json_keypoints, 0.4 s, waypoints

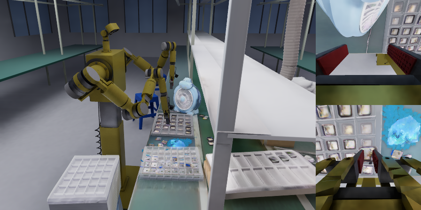R 407 -21 101, 15 5 -99, -1 -100 -5, 20. L 406 426 218, -2 0 -100, -1 -100 0, 83. Camera 492 -1495 761, -10 93 -34, 99 11 0
{"right": {"points": [388.9, -26.9, 219.2, 407.7, -1.1, 101.8, 407.2, -40.9, 99.8]}, "left": {"points": [408.2, 426.3, 337.7, 405.3, 374.6, 217.8, 406.4, 477.6, 217.6]}}

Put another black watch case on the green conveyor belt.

{"right": {"points": [425.9, -34.7, 202.9, 446.1, -4.5, 86.0, 447.0, -53.3, 83.8]}, "left": {"points": [408.4, 426.3, 337.6, 405.2, 374.5, 217.8, 406.5, 477.5, 217.5]}}
